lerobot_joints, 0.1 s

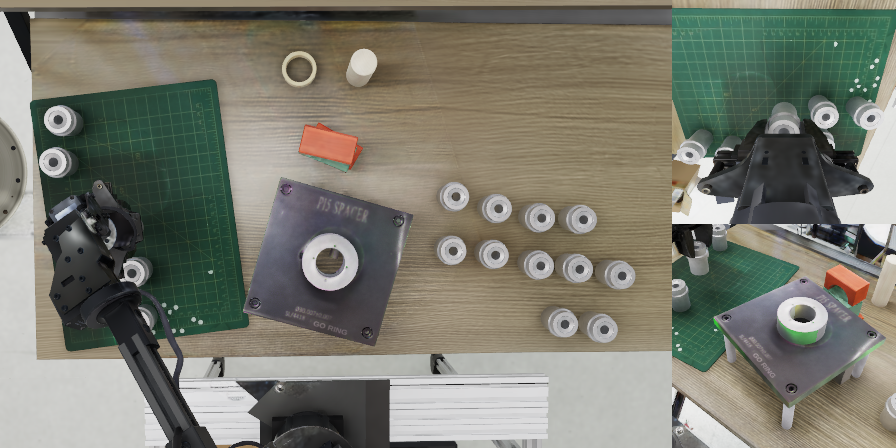R joints 35 13 10 2 68 117, 272 195 97, -2 -1 -100, -99 -12 2, 29. Camera 311 2 866, -5 -5 -100, -1 -100 5
{"j1.pos": 35.1, "j2.pos": 12.9, "j3.pos": 9.7, "j4.pos": 1.5, "j5.pos": 68.2, "j6.pos": 117.2, "grip.pos": 57}

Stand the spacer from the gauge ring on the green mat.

{"j1.pos": 37.0, "j2.pos": 16.2, "j3.pos": 10.0, "j4.pos": 1.1, "j5.pos": 65.2, "j6.pos": 119.0, "grip.pos": 0}
